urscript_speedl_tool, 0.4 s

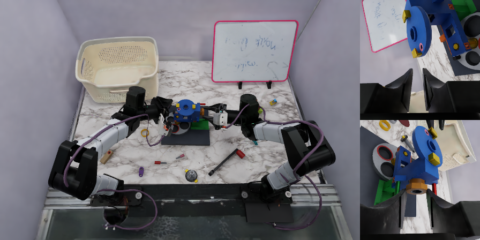R 115 805 492, -96 19 21, 0 -72 69, 36. L -36 763 508, 83 41 37, -28 89 -35, 20. Camera 940, 1 87 49, 100 -1 0

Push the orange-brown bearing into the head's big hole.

speedl(in_tool([0.008, 0.000, 0.025, 0.00, 0.00, 0.00]), a=5) # right
rq_move(255) # right
speedl(in_tool([0.000, 0.000, 0.000, 0.00, 0.00, 0.00]), a=5) # left
rq_move(201) # left
